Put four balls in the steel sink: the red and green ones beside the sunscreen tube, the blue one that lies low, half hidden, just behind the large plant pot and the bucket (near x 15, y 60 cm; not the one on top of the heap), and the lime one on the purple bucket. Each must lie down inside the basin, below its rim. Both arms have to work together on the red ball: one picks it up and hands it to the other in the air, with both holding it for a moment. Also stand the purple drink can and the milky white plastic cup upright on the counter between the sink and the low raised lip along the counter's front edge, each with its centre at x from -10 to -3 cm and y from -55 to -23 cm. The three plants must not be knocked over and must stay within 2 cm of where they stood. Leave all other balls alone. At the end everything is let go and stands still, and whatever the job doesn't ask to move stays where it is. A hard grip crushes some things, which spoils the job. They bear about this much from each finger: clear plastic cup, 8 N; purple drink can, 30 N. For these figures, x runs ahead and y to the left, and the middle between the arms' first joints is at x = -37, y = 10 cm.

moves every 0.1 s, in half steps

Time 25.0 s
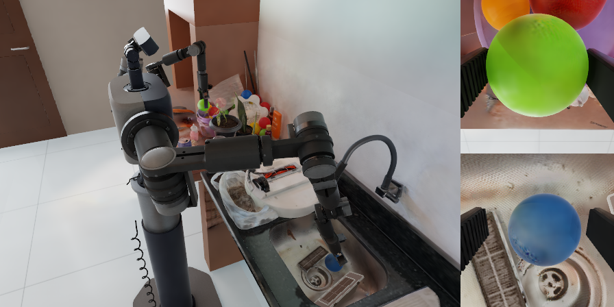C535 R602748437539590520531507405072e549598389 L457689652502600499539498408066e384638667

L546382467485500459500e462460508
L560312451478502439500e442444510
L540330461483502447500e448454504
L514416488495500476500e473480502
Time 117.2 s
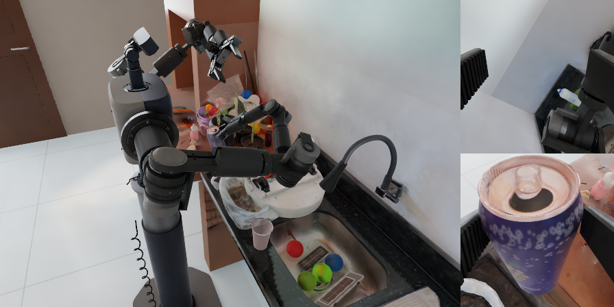C535 R484671540435563542535477591065e544636426 L499568453525511404445583495072e454572612

R696350337530478465500e551408348
R673340317532476461500e534406343
R643342304530476460500e516408344
R611352304526476459500e499416352
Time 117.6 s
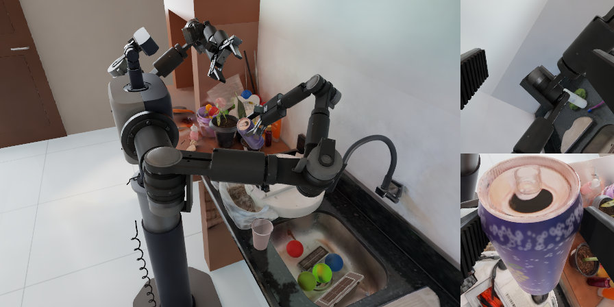C535 R515640501444571543505452587065e550618396 L499568453525511404445583495072e454572612

R580372315523478462500e487430366
R554398340518482467500e480446387
R532428377513488473500e480464413
R516458426509494484500e486480446
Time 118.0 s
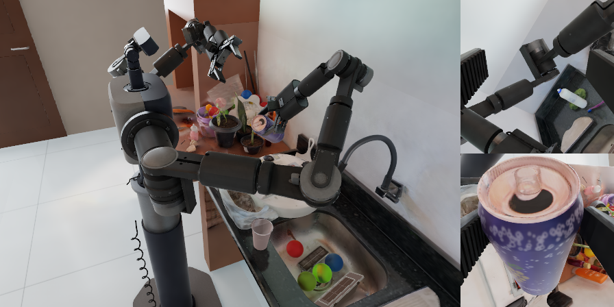C535 R525621471454577545483443580065e547608376 L499568453525511404445583495072e454572612

R507484473504498495500e494492478
R502496494
hold
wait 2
R525530482492506508500e496514483
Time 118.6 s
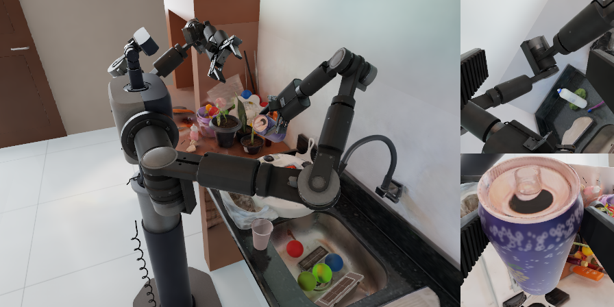C535 R525620469455577545482442580065e547607373 L499568453525511404445583495072e454572612

R577612426478524532500e484554439
R613710344459544561500e460594383
R572654381471532544500e468564417
R543676336466536551500e449558405
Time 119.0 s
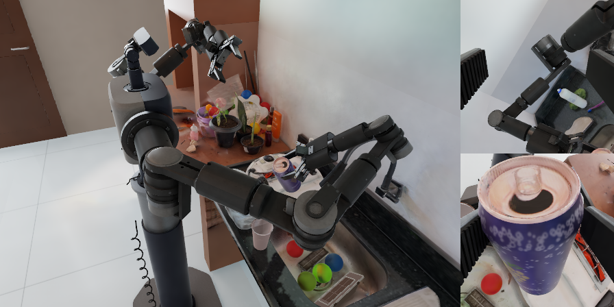C535 R542652444440569541517461591065e540621355 L499568453525511404445583495072e454572612

R516728251452548569500e420564375
R498658319465536548500e440540412
R470612344472530536500e443520430
R464590359476526531500e449514442
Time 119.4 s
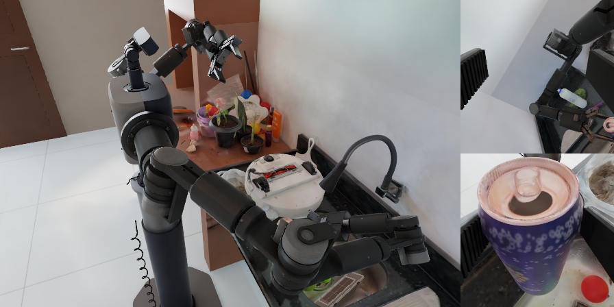C535 R540684406429557542547495588065e529628339 L499568453525511404445583495072e454572612

R476552414483516519500e471506466
R494512482496504505500
R500500500
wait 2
R500512500
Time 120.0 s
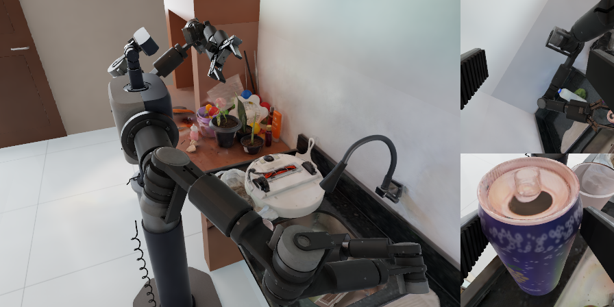C535 R538688399428555542551501586065e526629335 L499568453525511404445583495072e454572612

R500522500502498501500
R500524500
R499524502
R498520499
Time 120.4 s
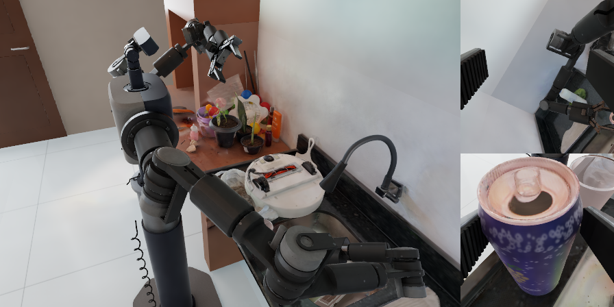C535 R538692399427554542550500586065e526631336 L499568453525511404445583495072e454572612

R498516499
R500508500500500500514
R500502500500500500510
R500502500500500500508
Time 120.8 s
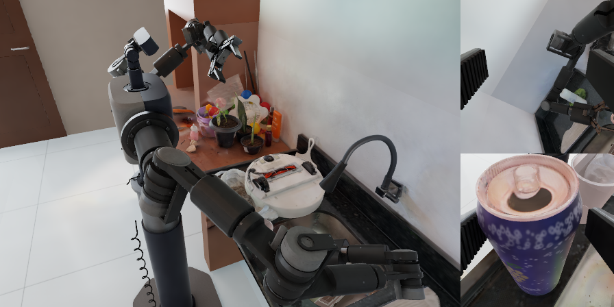C535 R538693399427554542550500586072e526631336 L499568453525511404445583495072e454572612

hold
hold
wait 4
R509494495
R517488490
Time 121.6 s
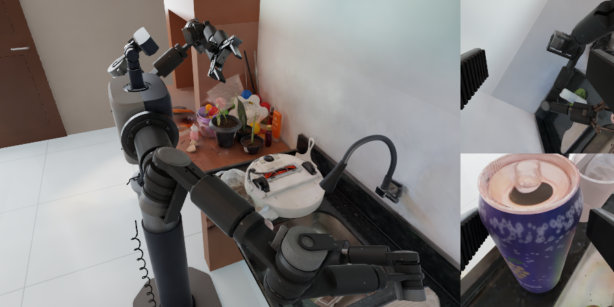C535 R539693398427554542550501586072e527631337 L499568453525511404445583495072e454572612

R522484490
R522484490
R521484491
R521484491
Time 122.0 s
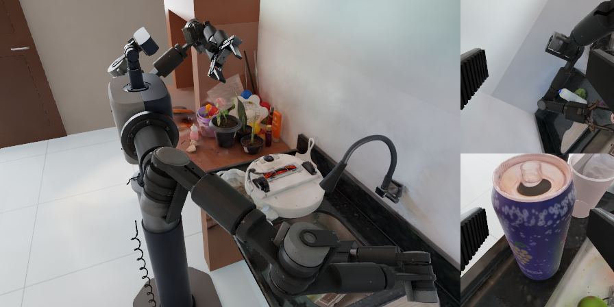C535 R543691396427554542550501586072e529631339 L499568453525511404445583495072e454572612

R522484490
R522484490
R523482492
R523484492
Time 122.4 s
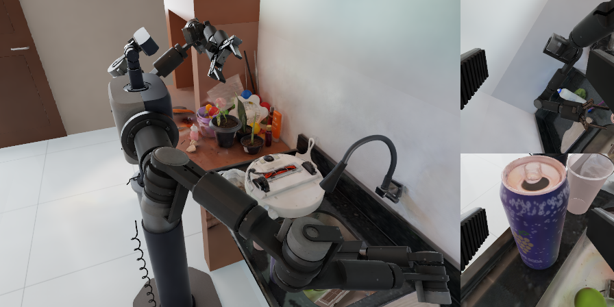C535 R547687393427554542550501586072e531630342 L499568453525511404445583495072e454572612

R523484492
R521484491
R513490495
R504496500
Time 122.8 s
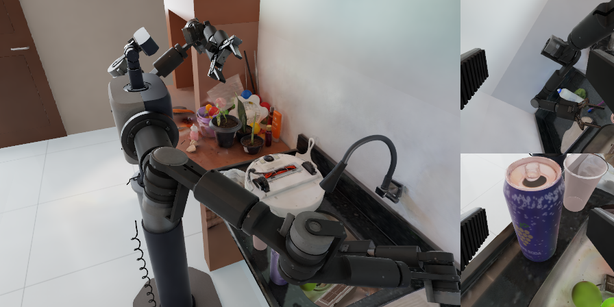C535 R551685391427554542550501586072e534629345 L499568453525511404445583495072e454572612

hold
hold
hold
hold
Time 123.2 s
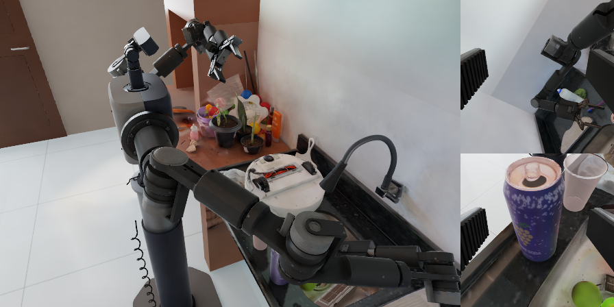C535 R551685391427554542550501586072e534629345 L499568453525511404445583495072e454572612

hold
hold
hold
hold
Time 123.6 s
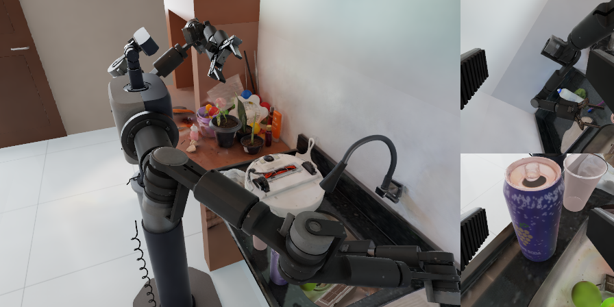C535 R551685391427555542551501586072e534629345 L499568453525511404445583495072e454572612

hold
hold
hold
hold
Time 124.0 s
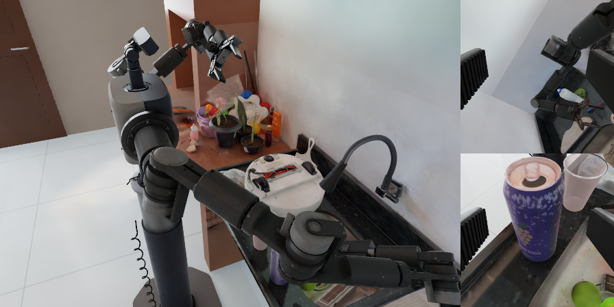C535 R551685391427555542551501586072e534629345 L499568453525511404445583495072e454572612

done
